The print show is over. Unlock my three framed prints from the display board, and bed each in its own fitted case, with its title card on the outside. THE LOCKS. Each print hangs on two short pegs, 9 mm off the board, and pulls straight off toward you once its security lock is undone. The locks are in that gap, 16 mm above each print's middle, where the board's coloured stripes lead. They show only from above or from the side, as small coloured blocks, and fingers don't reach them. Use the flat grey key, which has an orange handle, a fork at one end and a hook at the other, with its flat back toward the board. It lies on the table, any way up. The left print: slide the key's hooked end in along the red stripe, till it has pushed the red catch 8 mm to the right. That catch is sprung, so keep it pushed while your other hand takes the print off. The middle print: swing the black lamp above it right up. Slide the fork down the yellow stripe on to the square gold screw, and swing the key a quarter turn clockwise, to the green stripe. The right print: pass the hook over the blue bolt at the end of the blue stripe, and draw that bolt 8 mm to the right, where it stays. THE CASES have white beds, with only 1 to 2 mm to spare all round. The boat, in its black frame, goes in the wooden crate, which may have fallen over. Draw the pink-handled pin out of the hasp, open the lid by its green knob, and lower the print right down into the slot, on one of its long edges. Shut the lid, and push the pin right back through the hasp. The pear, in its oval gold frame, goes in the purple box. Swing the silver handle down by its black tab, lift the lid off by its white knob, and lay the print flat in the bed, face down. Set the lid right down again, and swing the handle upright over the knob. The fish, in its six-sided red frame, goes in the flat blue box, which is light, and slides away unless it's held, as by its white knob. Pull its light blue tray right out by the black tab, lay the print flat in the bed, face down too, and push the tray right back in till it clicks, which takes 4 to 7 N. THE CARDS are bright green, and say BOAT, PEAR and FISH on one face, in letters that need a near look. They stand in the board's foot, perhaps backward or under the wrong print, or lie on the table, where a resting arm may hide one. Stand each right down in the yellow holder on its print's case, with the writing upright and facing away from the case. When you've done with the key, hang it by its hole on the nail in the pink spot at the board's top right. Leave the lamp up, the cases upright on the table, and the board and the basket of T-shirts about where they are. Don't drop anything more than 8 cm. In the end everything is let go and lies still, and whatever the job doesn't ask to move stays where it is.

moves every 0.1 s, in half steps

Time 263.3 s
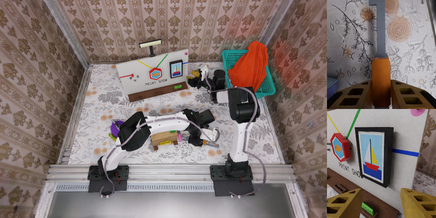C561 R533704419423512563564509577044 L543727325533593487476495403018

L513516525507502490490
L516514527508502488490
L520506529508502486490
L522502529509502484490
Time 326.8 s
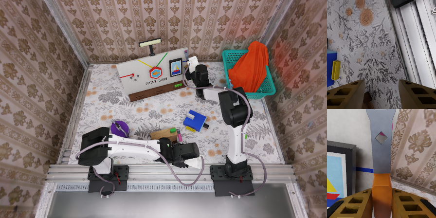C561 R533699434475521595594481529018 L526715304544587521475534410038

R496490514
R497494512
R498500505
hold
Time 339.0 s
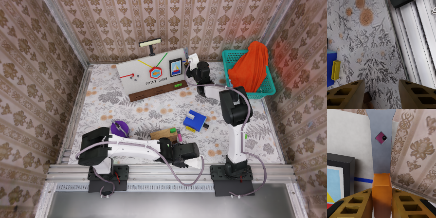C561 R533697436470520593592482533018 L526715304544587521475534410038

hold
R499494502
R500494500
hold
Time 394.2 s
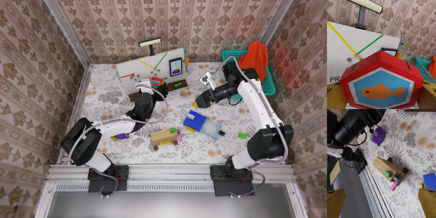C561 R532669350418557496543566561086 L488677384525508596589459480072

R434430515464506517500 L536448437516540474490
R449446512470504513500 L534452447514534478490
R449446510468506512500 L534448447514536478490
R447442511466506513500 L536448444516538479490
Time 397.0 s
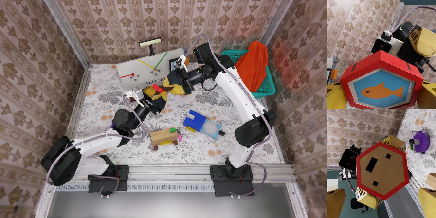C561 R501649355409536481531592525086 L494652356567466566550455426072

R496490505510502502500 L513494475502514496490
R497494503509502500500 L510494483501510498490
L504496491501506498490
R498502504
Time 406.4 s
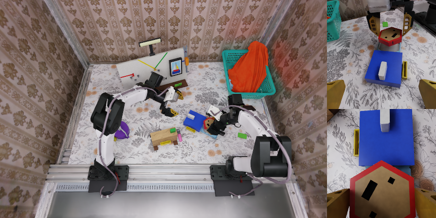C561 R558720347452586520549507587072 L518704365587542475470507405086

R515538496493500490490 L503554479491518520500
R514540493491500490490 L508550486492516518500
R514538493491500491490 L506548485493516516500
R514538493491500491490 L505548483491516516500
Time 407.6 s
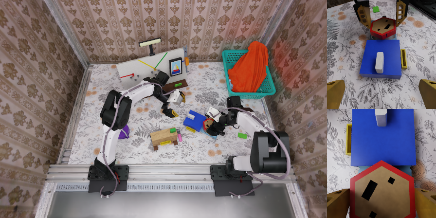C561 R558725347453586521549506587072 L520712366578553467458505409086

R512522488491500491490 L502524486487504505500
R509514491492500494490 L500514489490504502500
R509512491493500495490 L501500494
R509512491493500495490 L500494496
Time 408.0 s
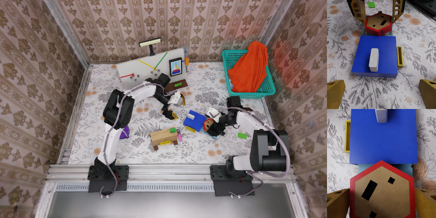C561 R558726347453586520548506587072 L520715364576554464457500410086

R506512492493500495490 L501492498
R508510492493502495490 L503492499
R508510492493502495490 L503492499
R508510492493502495490 L502492501
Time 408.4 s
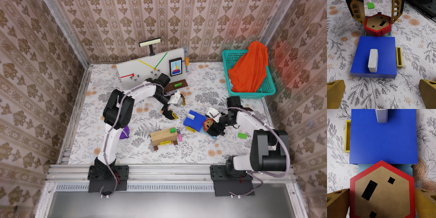C561 R558726347453586520548506587072 L520715364576554463457500410086

R508510492493502495490 L502494501
R507510494493502495490 L502496501
R508510492493502495490
R507510494493502495490
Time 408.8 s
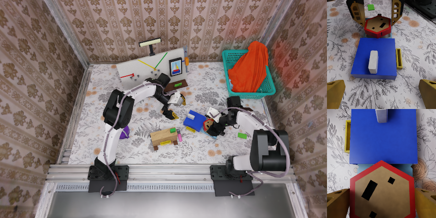C561 R558726347453586520548506587072 L520714364576553463456500410086

R507510494493502495490
R507510494493502495490
R505512493493500495490
R503514493493500495490
R502516495493500495490
R502518495494500493490
R503520499494500493490
R504522500494502493490
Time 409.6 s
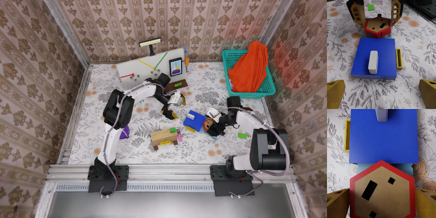C561 R558726347453586519548507587072 L520714364576553463456500410086

R504524502496502494490
R505524502499502493490
R506524501503500493490
R507524499508502492490
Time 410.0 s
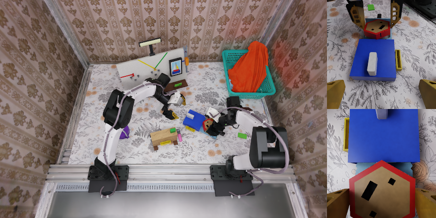C561 R558728348452585520548507588072 L520714364576553463456500410086

R508524497510502491490
R509522495510502491490
R510520493506502492490
R510516493502502490490
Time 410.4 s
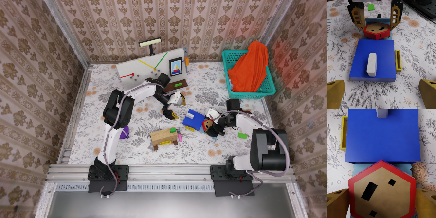C561 R558729348452584524548502588072 L520714364576553463456500410086

R510514493500502491490
R510514493500502491490
R510514493500502491490
R508514492500502491490
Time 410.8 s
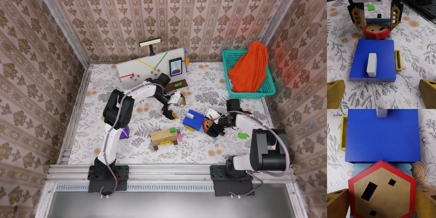C561 R558729348452584525547501588072 L520714364576553463456500410086

R508514492500502491490
R510514493498504490490
R510512493498504490490
R510512493498502490490
R508512492498502490490
R508512492498502490490
R510512493498502490490
R510502493498502490490
R510492493498502490490
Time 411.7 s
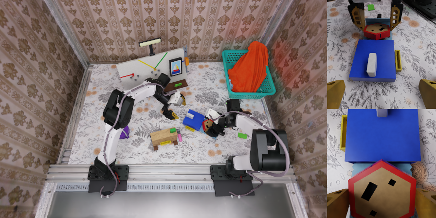C561 R558729348452584525547501588072 L520714364576553463456500410086

R510482493498502490490
R509472495499502493490
R505476493493502495490
R496476498491502500490
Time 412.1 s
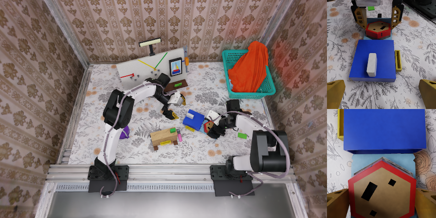C561 R560730346458588522549502587072 L520714364576553463456500410086

R489474506491500505490
R486478507490500507490
R482480505491500509490
R482478505496500509490
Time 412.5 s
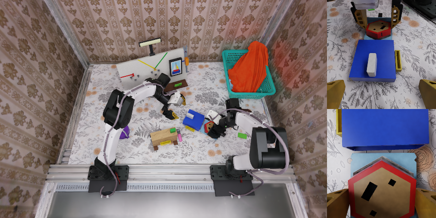C561 R561731346460590517549505587072 L520714364576553463456500410086

R481474509500500509490
R482472512502500510490
R482472512502500510490
R482472512501500512490
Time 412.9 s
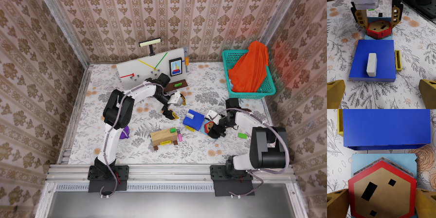C561 R561730346460590517549506587072 L520714364576553463456500410086

R483476510502500510490
R484482506502500510490
R486488502500500509490
R490490502501500507490
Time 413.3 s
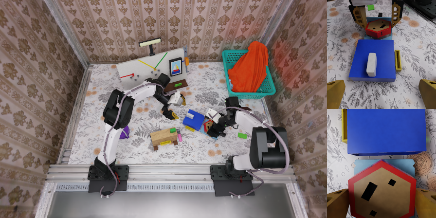C561 R559728346457589516549508587072 L520714364576553463456500410086

R494490504
R498494504
R501496503
R501496503
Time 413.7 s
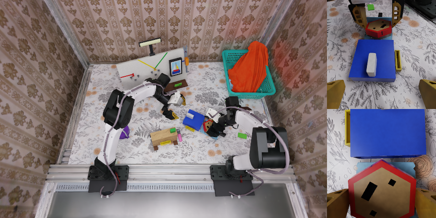C561 R559728346456588516549508587072 L520714364576553463456500410086

R503498503
hold
hold
hold
R510478498504500495490
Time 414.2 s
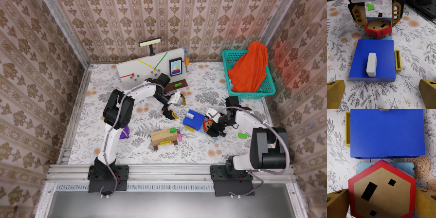C561 R559727347455588517549508587072 L520714364576553463456500410086

R518456495506502492490
R518470495506502492490
R516496494501502492490
R515528487495502491490
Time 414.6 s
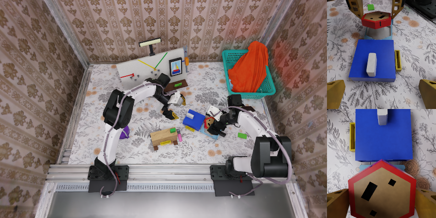C561 R559721347456587522549503587072 L520714364576553463456500410086

R515532487492500492490
R515538487492500492490
R515544485492500492490
R514550484492500492490
R515548487494500493490
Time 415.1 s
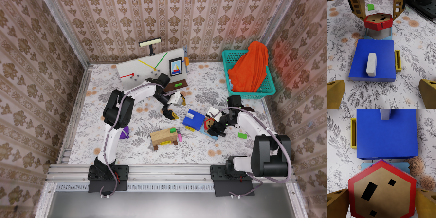C561 R559723346456587520549505587072 L520714364576553463456500410086

R513540495497500492490
R512532497499500493490
R512530497499500493490
R512530497499500493490
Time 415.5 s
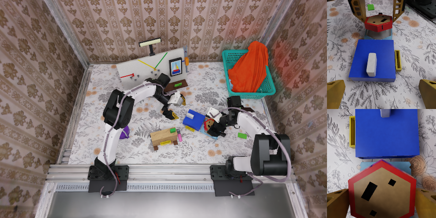C561 R559724346456587520549505587072 L520714364576553463456500410086

R513530495497500492490
R512526497497500492490
R509514500501500494490
R505506502
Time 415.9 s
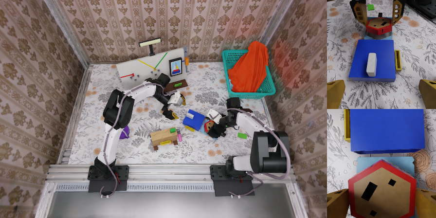C561 R560728345458589519550505587072 L520714364576553463456500410086

hold
hold
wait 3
R498476495
R497454492
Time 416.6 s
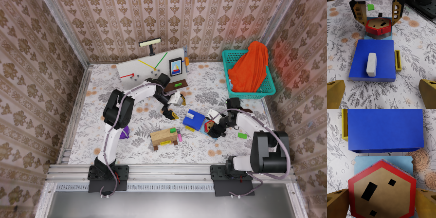C561 R561727345459589520550504587072 L520714364576553463456500410086

R498464495
R498476499
R498496499
R497498497
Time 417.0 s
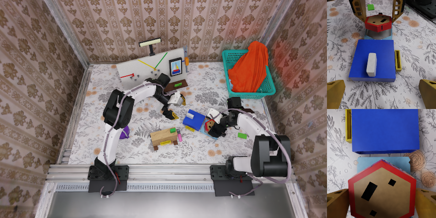C561 R561725345459589521550503587072 L520714364576553463456500410086

R497504497
R498510495
R498516495
R498520495
R499514497
R497508501
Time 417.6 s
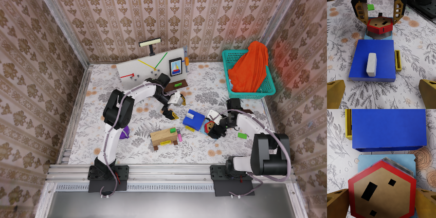C561 R561727344459589519550504587072 L520714364576553463456500410086

R498502504
R497502501
hold
hold
hold
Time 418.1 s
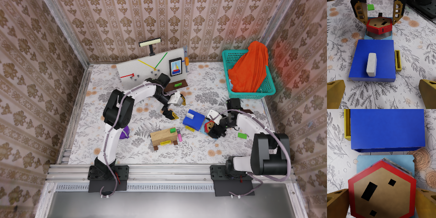C561 R561727345459589520550504587072 L520714364576553463456500410086

hold
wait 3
R500502500
R501504498
R500508500
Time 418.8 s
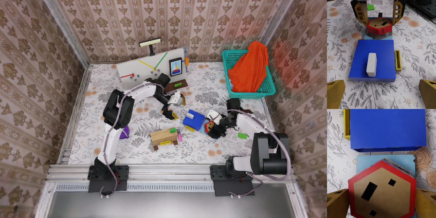C561 R561728345459589519550504587072 L520714364576553463456500410086

R499508502
R499508506
R500506509
R500506509
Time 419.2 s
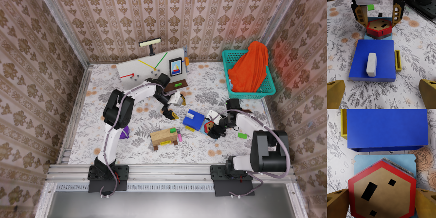C561 R561729345459589519550504587072 L520714364576553463456500410086

R499506508505500502490
R499504506510500502490
R498504504513500501490
R498500504515500500490
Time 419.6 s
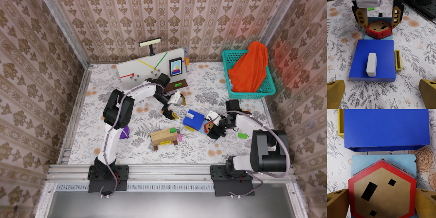C561 R561731345459589521550502587072 L520714364576553463456500410086

R498502504517500501490
R498502504513500501490
R500504504508500501490
R500504504
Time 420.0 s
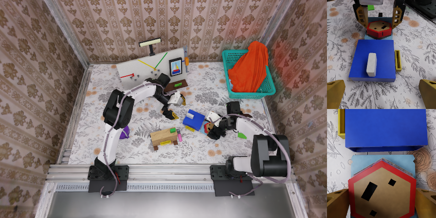C561 R561730345459588525550498587072 L520714364576553463456500410086

R498504505
R498504505
R498504504
R498504504
R498504504
R498504504
R498504504
R498504504
R498504504
R498504504
R498494504
R498484505
R499474506
R499464506
R498468504499500502490
R498474504495500502490
R497482501490500502490
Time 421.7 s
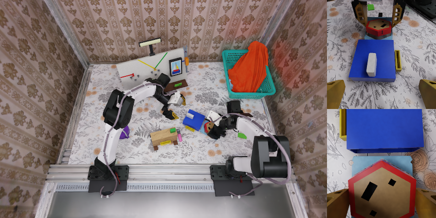C561 R561729346459588525550498587072 L520714364576553463456500410086

R497490497486500502490
R497492497487500501490
R497488497491500500490
R497484501
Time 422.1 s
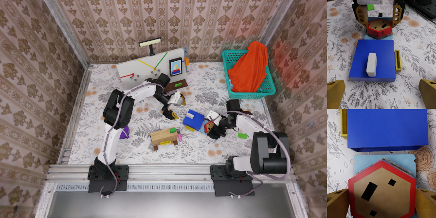C561 R561730345459589521550503587072 L520714364576553463456500410086

R499484502
R499484502
R498484504
R499488502
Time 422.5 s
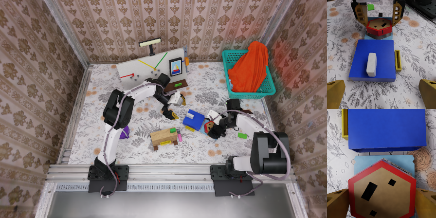C561 R561728345459589520550503587072 L520714364576553463456500410086

R500492500
hold
hold
R499496502
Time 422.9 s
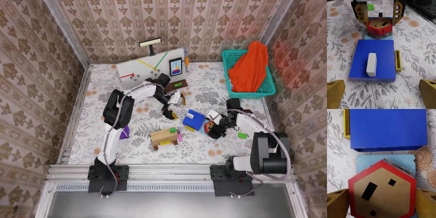C561 R561728345459589519550505586072 L520714364576553463456500410086

R500496504
R500498504
R500498504
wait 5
R498500504500498500490
R499502502498500499490
R497506501496500498490
R499510497492500499490
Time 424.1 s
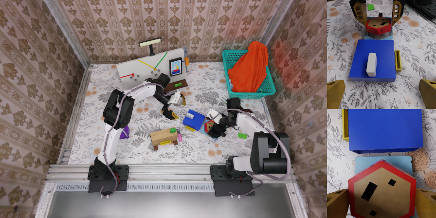C561 R561727346459589520550504586072 L520714364576553463456500410086

R497514497490500498490
R498516495490498498490
R499518493490498498490
R500520496491500496490
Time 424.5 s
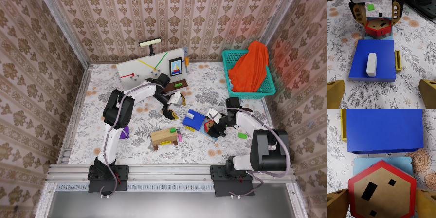C561 R560728346459589518550506586072 L520714364576553463456500410086

R500520500493500497490
R499518502
R500518504499498497490
R500516504505498498490
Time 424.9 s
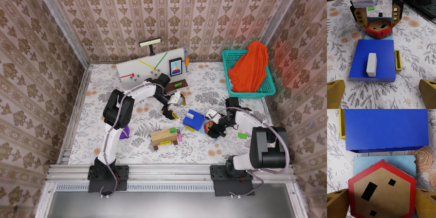C561 R560729346459590516551508586072 L520714364576553463456500410086

R500516504510498498490
R500518500512498497490
R501522494512498497490
R499518493511498496490
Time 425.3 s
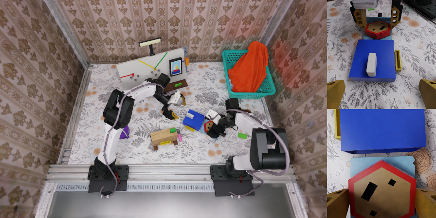C561 R560731346459589520551504586072 L520714364576553463456500410086

R500512496508498497490
R499512497
R501512494
R501514492
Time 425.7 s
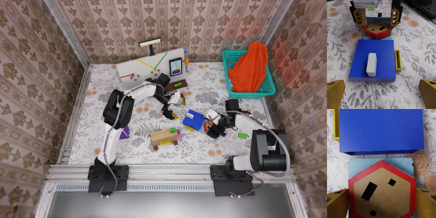C561 R560731347459588523550501586072 L520714364576553463456500410086

R501512492
R501512492
R501512492
R501512492
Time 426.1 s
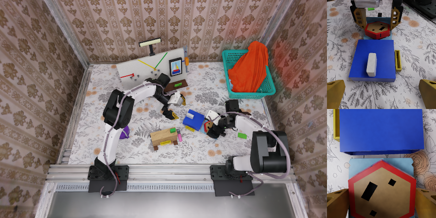C561 R560731347460588524550499587072 L520714364576553463456500410086

R501512492
R501512494
R501512494
R501512492
R501502494
R501490494
R501480494
R501470494
R501476494493500501490
R501482494487500501490
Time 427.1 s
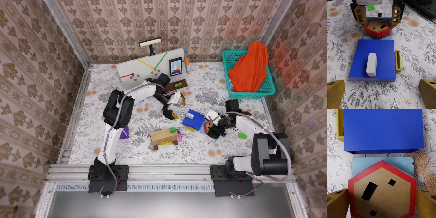C561 R560729346460589524550499587072 L520714364576553463456500410086

R501490494484500502490
R501496492479500502490
R502500490482500501490
R501496492486500502490
